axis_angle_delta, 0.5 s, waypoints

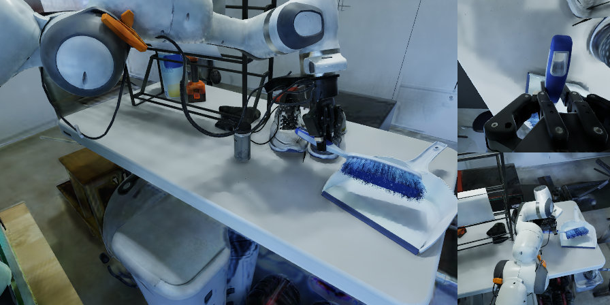R 730 -304 100, -13 -31 -94, 99 -1 -14, 26. Camera 147 -597 476, 57 62 -54, 73 -69 -3

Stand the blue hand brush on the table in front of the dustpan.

position: -5.8 0.7 8.0; rotation: 0.77 -0.62 -0.16 11.7; gripper: 0.0
